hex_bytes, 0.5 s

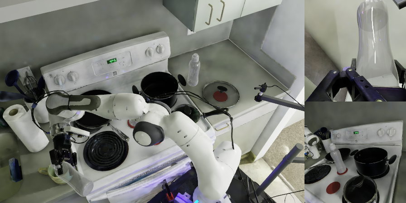R -362 986 437, 29 24 -93, -39 -85 -34, 65. Camera 1147, 0 76 65, 100 0 0

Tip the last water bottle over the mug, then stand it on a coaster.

AB878A7359EB623618B6D
